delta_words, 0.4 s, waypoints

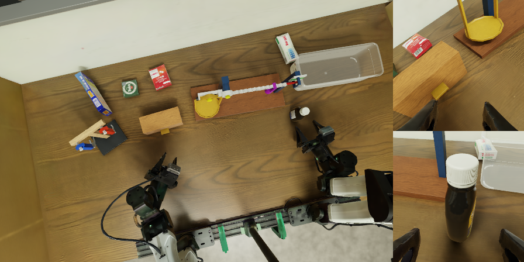R 419 866 92, -32 31 89, 94 0 34, 68. L -99 791 -26, 27 43 86, 87 28 -41, 35. Camera 935, -1 100 9, 100 1 0

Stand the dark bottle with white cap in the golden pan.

R left 1 away 4 tipaway 0 open 1 L right 8 up 50 near 2 tipaway 5 cw 2 tipright 14 open 2
